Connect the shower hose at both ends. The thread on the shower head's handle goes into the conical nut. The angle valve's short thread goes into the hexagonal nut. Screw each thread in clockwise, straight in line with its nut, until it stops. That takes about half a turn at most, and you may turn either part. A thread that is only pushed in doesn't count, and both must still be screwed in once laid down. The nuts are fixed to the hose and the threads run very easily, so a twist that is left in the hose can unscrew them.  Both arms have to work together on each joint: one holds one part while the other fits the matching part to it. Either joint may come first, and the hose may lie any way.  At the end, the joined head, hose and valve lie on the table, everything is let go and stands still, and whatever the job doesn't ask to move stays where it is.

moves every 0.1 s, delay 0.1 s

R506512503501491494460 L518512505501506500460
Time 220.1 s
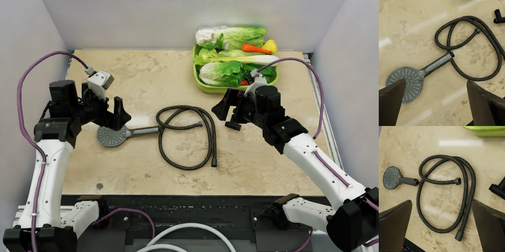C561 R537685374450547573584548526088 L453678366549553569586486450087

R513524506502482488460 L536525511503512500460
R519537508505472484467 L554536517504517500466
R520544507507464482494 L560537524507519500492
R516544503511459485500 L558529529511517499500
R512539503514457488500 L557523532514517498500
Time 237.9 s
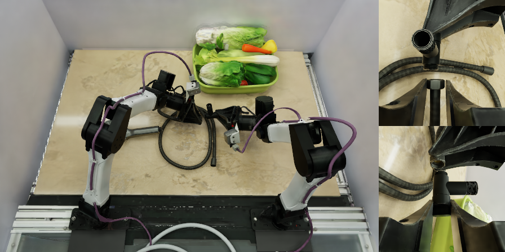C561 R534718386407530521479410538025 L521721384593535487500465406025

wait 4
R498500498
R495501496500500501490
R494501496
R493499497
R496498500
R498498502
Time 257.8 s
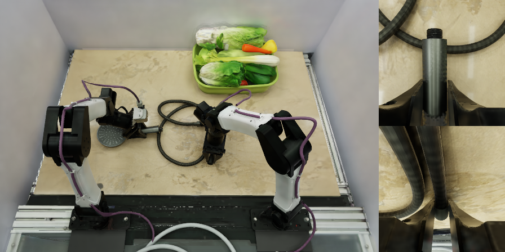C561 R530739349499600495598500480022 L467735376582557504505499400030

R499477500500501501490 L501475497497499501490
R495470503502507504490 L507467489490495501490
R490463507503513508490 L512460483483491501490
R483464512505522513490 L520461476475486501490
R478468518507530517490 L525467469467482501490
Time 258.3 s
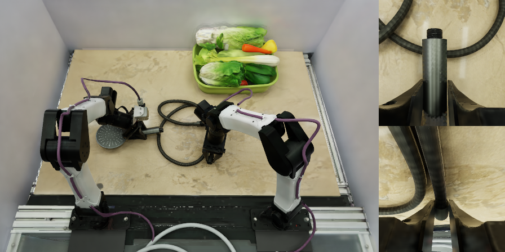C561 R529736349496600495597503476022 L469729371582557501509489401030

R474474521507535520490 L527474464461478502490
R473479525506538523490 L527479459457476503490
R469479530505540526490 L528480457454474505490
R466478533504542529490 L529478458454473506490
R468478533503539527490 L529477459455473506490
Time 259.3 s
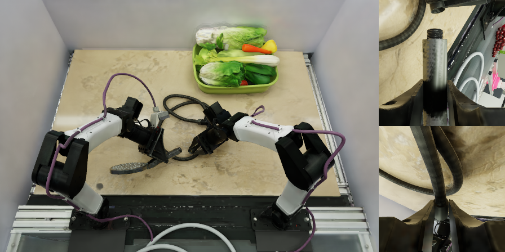C561 R513729355458590512555536424022 L490718341579559484551422463030

R499485518504508505490 L520496513492490502490
R501487517504507503490 L516498515496493501490
R502487516504506503490 L511498514499496500490
R502488515504505502490 L508496513
R502491512503504501490 L507494512
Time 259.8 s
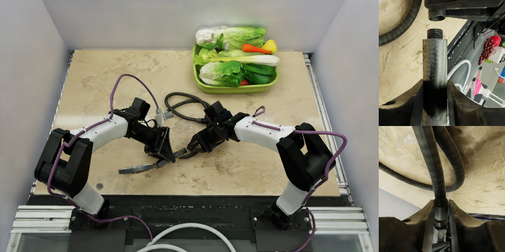C561 R512727358455588515549538422022 L495718341578560484556420477030

R500494508503502500490 L507494511
R498496505 L506494511
R498497504 L506494511
R498497504 L506494510
R498497503 L505495508
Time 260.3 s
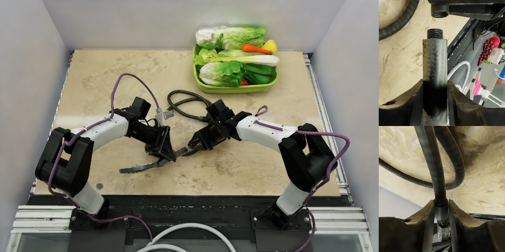C561 R513727359455588517546539420022 L496718342579560484556420477030

R498496503 L503497504
R498497502
R498497501
R498498499
R498498499
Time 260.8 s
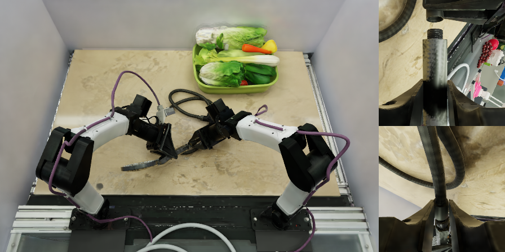C561 R513726361456588519546540421022 L497717344579559486555420476030

R498498499
R499499499
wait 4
R498500497
R497500496
R497500495501500500490
R497500495
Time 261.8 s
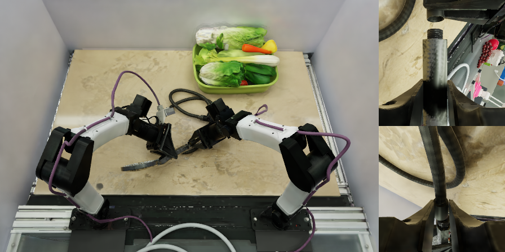C561 R513726361456587519546541421022 L497717344579559486555420476030

R497500495
R498502495
R498504495
R498504495
R499504495
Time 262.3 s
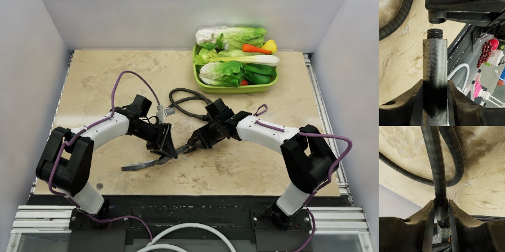C561 R512725361456587521546542422022 L497717344579559486555420476030

R499504495
R499504495
R500504496
R500503496
R501502497
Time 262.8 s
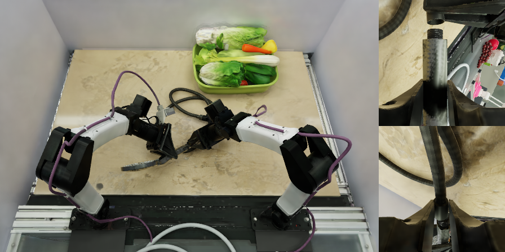C561 R512725361456587522546542422022 L497717344579559486555420476030

R501502497
R501501497
R500501498
R500501498
R500501498
R500501498
R500501498
R500501498
R500501498
R500501498
R500501498
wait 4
R498499497
R496498495
R495497495
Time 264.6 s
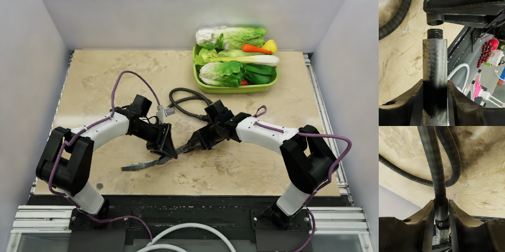C561 R512726360456587521546542422022 L497717344579559486555420476030

R494496495
R495495496
R494494497
R494493498
R494493498
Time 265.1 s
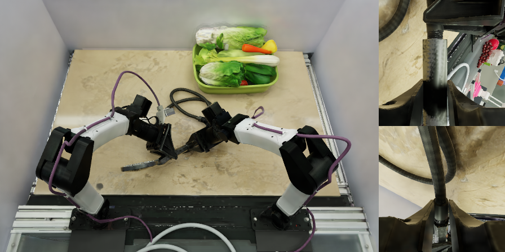C561 R510725357456588519546541421022 L496717343579560485556420476030

R496494499
R498495501
R499495502
R499495502
R499495502
R498495502
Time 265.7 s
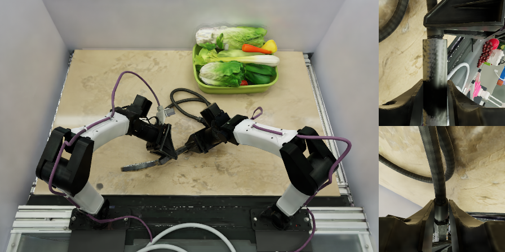C561 R509725357456588520545541421022 L496717343579560485556421477030

R498495502
R499495502
R498496502
R498496502
R498496502
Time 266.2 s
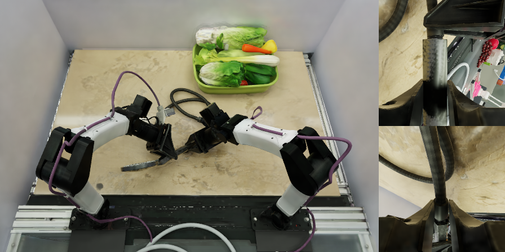C561 R509725357457588520546540421022 L497717343579560485556420477030

R498497502
R498497502
R498497502
R498497502
R498497502
R498497502
R498497502
R498497502
R498498501
R498498501
R498498501
R498498501
R498498501498498500490 L500501501505502504490
R498498501495497499490 L499501501510504508490
R498498500491495498490 L498501502518507514490
R496499500487493498490 L496503503524509520490
R495502499484492498490 L494504502527510524490
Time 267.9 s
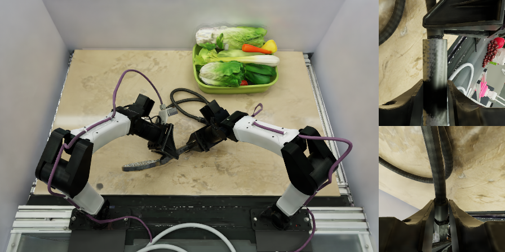C561 R511723357461590517549536421022 L498716344576564487557425467030

R495503497482492498490 L492505501528511525490
R496504496481493497490 L491505500530512527490
R497504496480494495490 L491504500532514528490
R498503495480495495490 L490503500532514528490
R498502495481496494490 L490502500531515527490
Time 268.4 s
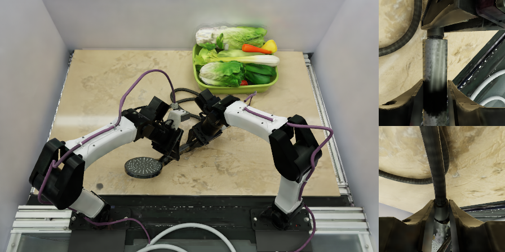C561 R511724358469595499559518422022 L498718345554584506569460439030

R498502495482496495490 L490501500528514525490
R499502495482497495490 L490500500526514524490
R499502494483498496490 L490499500523513521490
R500501493484498496490 L491498499520512519490
R500501493487500498490 L492498498514510514490
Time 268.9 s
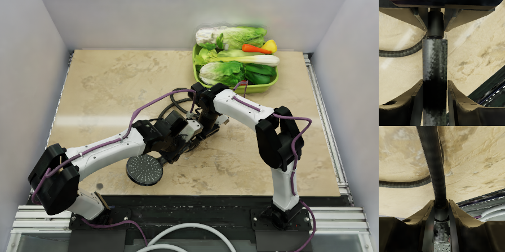C561 R511724358480597484565502424022 L497718346532590529566501424030

R501502493489501499490 L493499497509508510490
R503504493490502500490 L494500496505508508490
R503505494490502500490 L494500495503507506490
R504506495490502500490 L494501495502507506490
R503506495490502500490 L495501495501507505490
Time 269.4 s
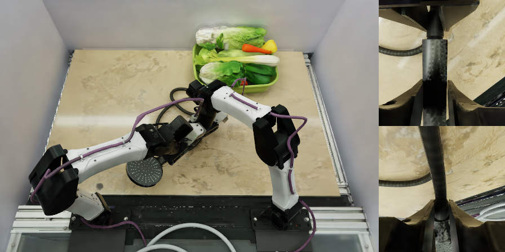C561 R510723359481597483566500425022 L496718347527589536563512424030

R503506493490502500490 L495501495501506505490
R503507493491502500490 L495501494500505504490
R503507493491501500490 L496501494499504503490
R504507493491501499490 L497502494498503502490
R505508493491501498490 L497502494497502501490
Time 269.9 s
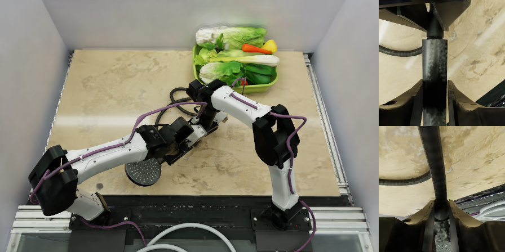C561 R510723358480596481566499425021 L495717347525589538559517421030

R505507495493501498490 L499503495
R506506496495501498490 L500502496
R507505498497502497490 L501502497
R506505499498501497490 L501501497
R506504499499501497490 L501501498
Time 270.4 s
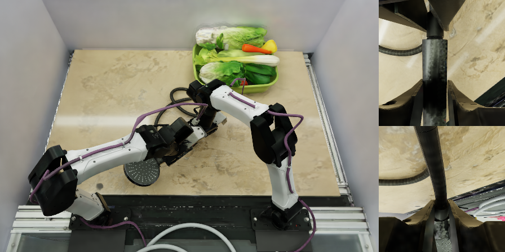C561 R509723357478594475566496425021 L495717346524590536558517420030

R505504500499501497490 L500501498
R505504501
R504504501
R504504502
R503503502
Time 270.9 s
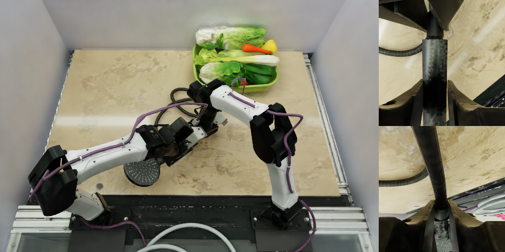C561 R510724356479594474566494425021 L495718345525590535557516419030

R503503502
R503503502
R503503502
R502503502
R502503502
R502502502
R502502502
R502502502
R502502502
R502502502
R502502502
R502502502
R502502502501500499522
R502502502501500499522
R502502502501500499520
R497499495 L503497505503499498490
R492497489498497503500 L506495509504498497490
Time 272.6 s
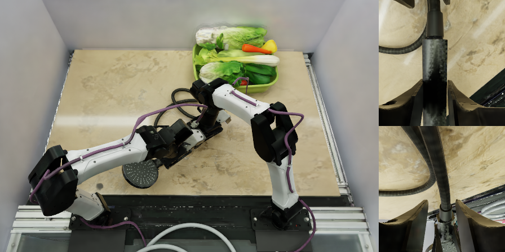C561 R513725360482596477563494422042 L494719343523592532556514419030

R491496488497496503500 L506495509504498497490
R492496489497497503500 L505495509504498497490
R493496490497497503500 L506496509505499496490
R496497493498498502500 L506497509505499495490
R500492496 L509507514507499485490
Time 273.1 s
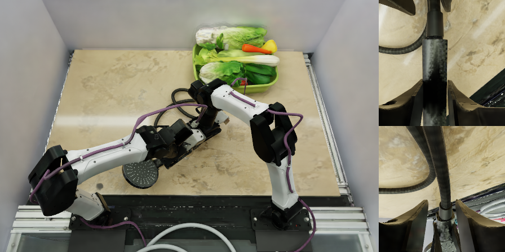C561 R511725358481595476564494424042 L494719343524592532557514419030

R502487499 L511515519510499476490
R508473501 L515523524513500465490
R512461504 L521524532516500458490
R529462503 L526519533516501462490
R544467499 L530511533517502467490
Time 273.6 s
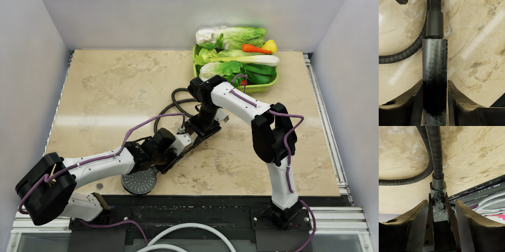C561 R511720358480595475566493425042 L492733344544582537562502421030

R561473497 L529499530515502476490
R568478494 L522497526512501484490
R572482492 L513498517508501491490
R573485491 L508499511505501494490
R567488491501497499500 L505500508503501496490
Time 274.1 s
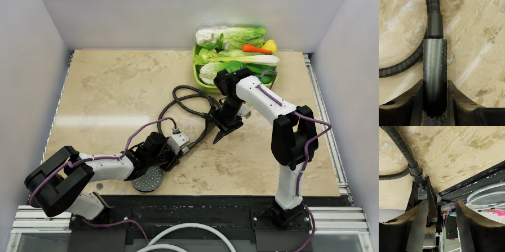C561 R531712359478594474563493423042 L498736350560565546561498421030

R561490491501496498500 L504500507503501497490
R542492491501496497500 L503500506502501498490
R527495491501496497500 L502500506
R516497492501496497500 L502500505502501498534
R511497492501497497500 L501500503502501499534
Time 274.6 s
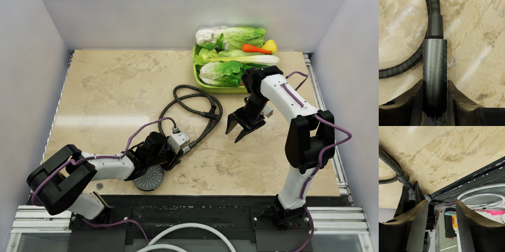C561 R547710359477594474563494423042 L499736352562563546561498421031

R511497493501498497500 L500500502501501500532
R510496494501499497500 L497505496
R510496494 L494509494496500504500
R508496495 L494509493496500504500
R506498497 L494509493496500504500
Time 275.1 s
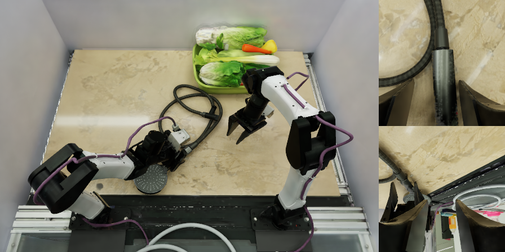C561 R548709357479594475565494424042 L501734354565559549560499420063

R504500499 L495508494497500503500
R502502500 L496506496498499502500
R501502501 L498504497
L499502498
hold
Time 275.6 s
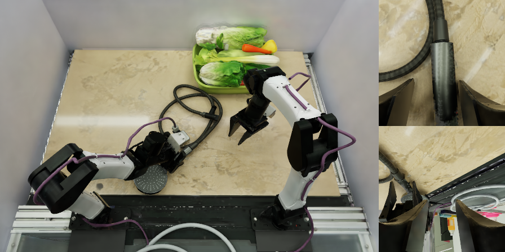C561 R550708356480595475566494425042 L499736352563562547560499420063

hold
hold
hold
L496485499
L493470496499500500500
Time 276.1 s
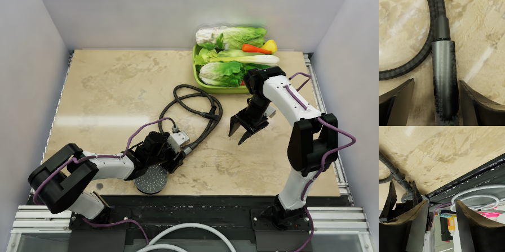C561 R550708356480595475565494425042 L499736352562563547561499421063

L488456495
L487447496
L483450500
L478459498
L481473495498503502500
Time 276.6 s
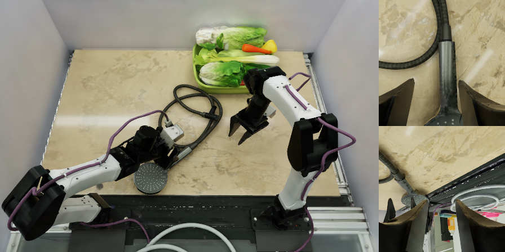C561 R550708356480595475565494425042 L494722352562561549563499422063

L486480494498504502500
L495486495499504501500
L500488498500504500500
L503487501502504498500
L505484503503503497500
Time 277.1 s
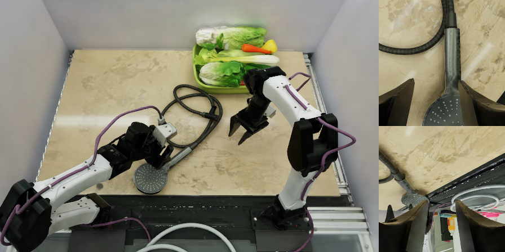C561 R550708356480595475565494425042 L488719349559566547563498422063

L506483505503503497500
L506483505503503497500
L505484505504502497500
L503489503503502497500
L501496500
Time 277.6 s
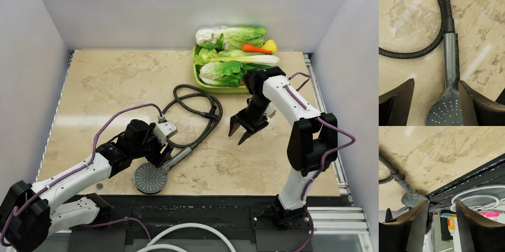C561 R550709357480595475565493425042 L489716350562564547561499421063

hold
hold
hold
hold
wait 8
L500502500
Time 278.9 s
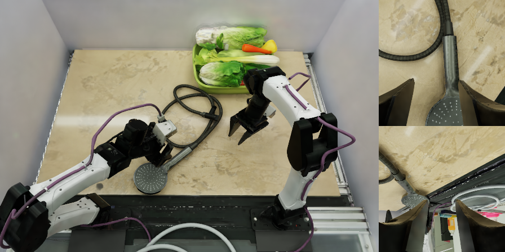C561 R550709357480595475565493425042 L489715350563562547560499420063

L500502500
L500502500
L499502499
hold
hold
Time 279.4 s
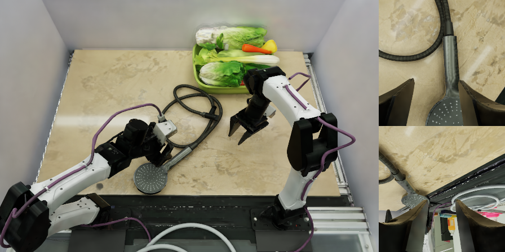C561 R550709357480595475565493425042 L489715350563562546560499420063

hold
hold
hold
hold
hold
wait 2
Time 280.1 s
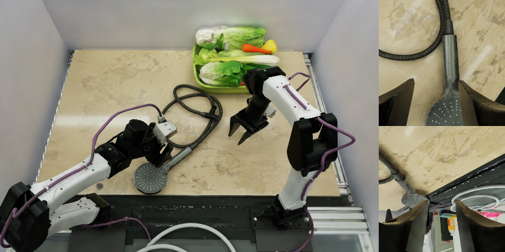C561 R550709357480595475565493425042 L489716350563563546560498420063

hold
hold
hold
hold
hold
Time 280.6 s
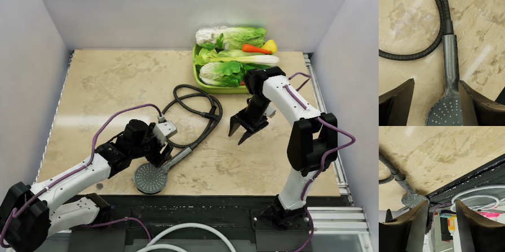C561 R550709357480595475565493425042 L489716350563563546560498420063

done
